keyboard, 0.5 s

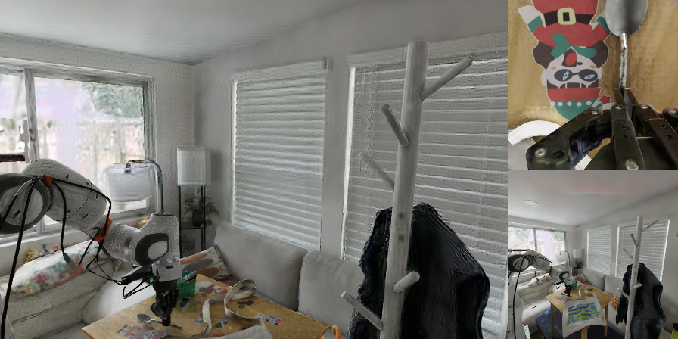R -262 608 969, 1 100 1, 31 -1 95, 7. Camera 631, 0 13 99, 100 -2 0

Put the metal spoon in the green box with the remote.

> d9 r84 w70 k1 q13 l4 x7
